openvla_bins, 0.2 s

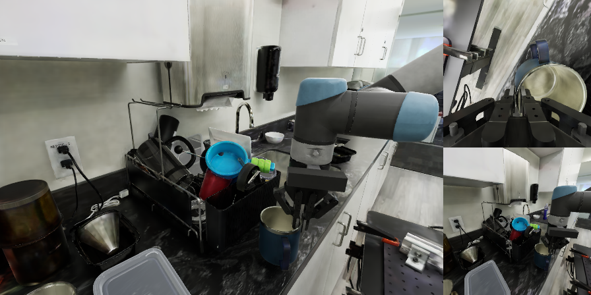R 173 166 470, 0 94 34, -97 -8 21, 6. Camera 588, 0 -94 -34

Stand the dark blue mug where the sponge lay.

128 128 128 128 128 128 0
